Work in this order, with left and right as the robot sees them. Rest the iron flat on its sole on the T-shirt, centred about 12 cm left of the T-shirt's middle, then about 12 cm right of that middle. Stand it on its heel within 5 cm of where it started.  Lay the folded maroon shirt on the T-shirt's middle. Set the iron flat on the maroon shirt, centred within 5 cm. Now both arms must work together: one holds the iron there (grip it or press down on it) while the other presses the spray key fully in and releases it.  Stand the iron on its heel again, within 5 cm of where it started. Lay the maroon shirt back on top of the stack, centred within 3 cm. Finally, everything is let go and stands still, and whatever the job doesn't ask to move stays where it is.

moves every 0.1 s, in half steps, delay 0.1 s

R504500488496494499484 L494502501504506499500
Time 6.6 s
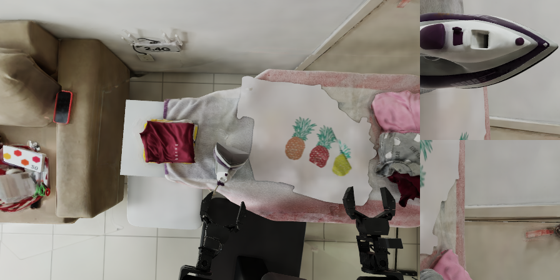C587 R637735226503525597600499497108e627712076 L517744217531528591595497468108e479691084

R508500479494486499484 L487502504507512497500
R518496454486472498460e589436466 L468510509513524494487e410520552
R525498433480462497460e609410457 L457510513520536489487e392534575
R530498432479460490460 L447522513524542492479
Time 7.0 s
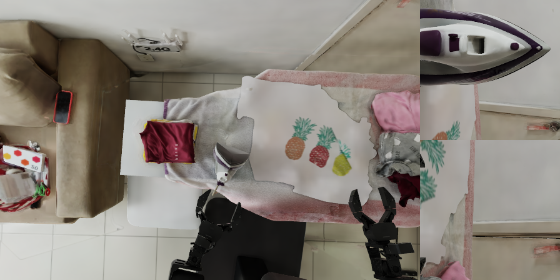C587 R637735220488531594599501512080e635705073 L514743217545519587589494455104e470694090

R533498439481466491460 L442520517526542490484
R523498457489478494460 L446518517522536491484
R519502473492488497460 L454516519517528495490
R508502487496494499466 L471512513511518496492
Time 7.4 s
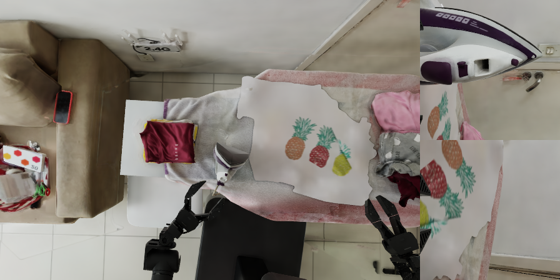C587 R641734210470541586594500533028e646692068 L505746219570501572572498430082e458705107

R505500497498498498480 L482510509509512497500
R500502498498500500494 L493506503504506499500
L497502504
hold
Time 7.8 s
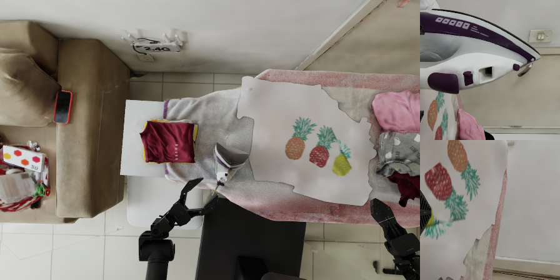C587 R642734209469543585594500534000e647691068 L501747221575497566566500425076e456710114

hold
hold
hold
hold
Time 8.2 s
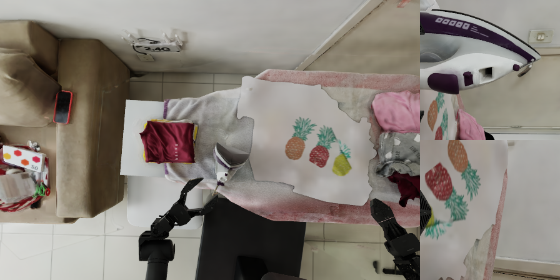C587 R642734208469543585594500534000e647691068 L501747221575497566566500425076e456710114

hold
hold
hold
hold
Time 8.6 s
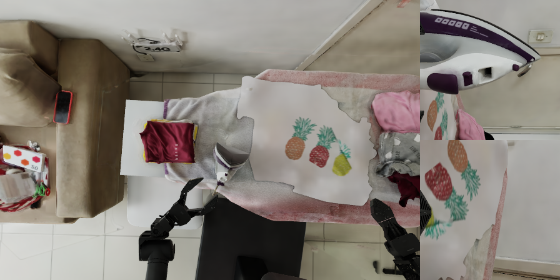C587 R642734208469543585594500534000e647691068 L501747221575497566566500425076e456710114

hold
L512500510503498496500
L525500520505498493500
L541498535507498493500
L549496545507496493500
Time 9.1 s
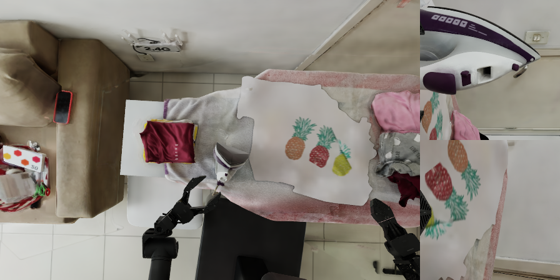C587 R642734208469543585594500534000e647691068 L505747223574493567567500426076e458713116

L540494537505498495494
L528496525500500498494
L512496514500500500460
L507496505502500500460
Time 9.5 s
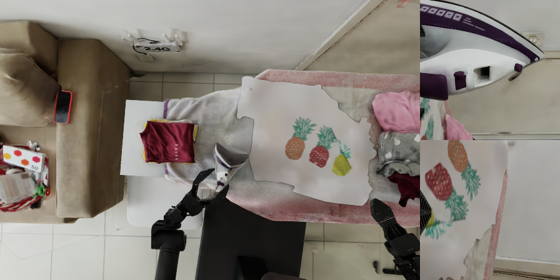C587 R642734208469543585594500534000e647691068 L512746230573490567568499426068e462717119

L502498502502500500460
L502500500500500500460
L502500500500500500460
L502500500500500500460
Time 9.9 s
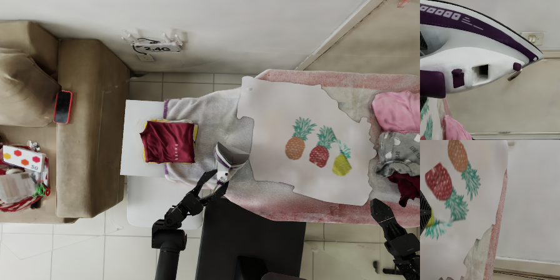C587 R642734208469543585594500534000e647691068 L512746230573490567568499426048e461717119

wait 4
L500480500
L500462500
L506426503500498502490
L510398512495496503490
